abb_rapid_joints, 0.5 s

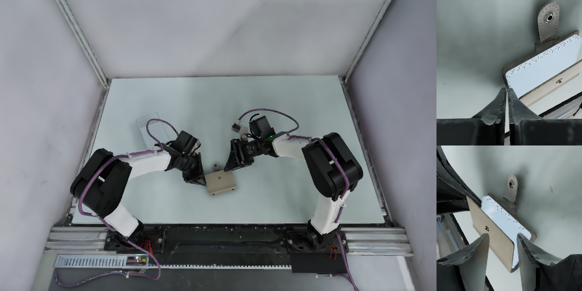R joints 29 105 55 -7 -46 19, 258 -16 49, -1 81 -59, 41 -53 -74, 30. L joints -33 93 45 -20 19 -42, 212 76 20, 12 -47 -87, 7 -87 48, 0. Camera -173 0 944, 51 3 -86, 1 -100 -2
T_ROB_R: MoveAbsJ [29.0,105.5,55.3,-6.9,-45.9,18.6], vmax, fine, tool0;
T_ROB_R: g_MoveTo 30.2;
T_ROB_L: MoveAbsJ [-33.1,93.1,44.8,-20.0,18.9,-42.2], vmax, fine, tool0;
T_ROB_L: g_MoveTo 0.0;

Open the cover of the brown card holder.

T_ROB_R: MoveAbsJ [29.0,105.5,54.8,-6.9,-45.7,18.6], vmax, fine, tool0;
T_ROB_R: g_MoveTo 29.8;
